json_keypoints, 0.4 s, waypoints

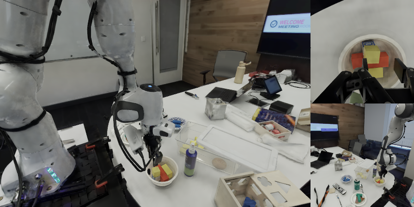R 362 -96 128, 0 0 -100, 11 99 0, 46. Camera 136 -516 652, 45 77 -46, 86 -51 -2
{"arm": {"points": [362.0, -96.3, 248.2, 358.5, -129.1, 128.2, 366.1, -63.4, 128.2]}}

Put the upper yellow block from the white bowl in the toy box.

{"arm": {"points": [368.9, -105.1, 224.5, 364.2, -137.5, 104.5, 374.0, -72.5, 104.6]}}
